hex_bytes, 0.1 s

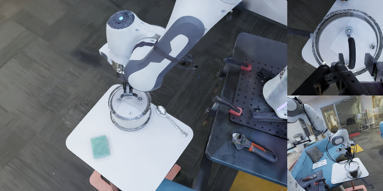R -52 797 478, 1 100 -1, 4 -1 -100, 41. Camera 974, 0 87 50, 100 0 0

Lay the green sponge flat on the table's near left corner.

7B087F7F17FD8078F17EA
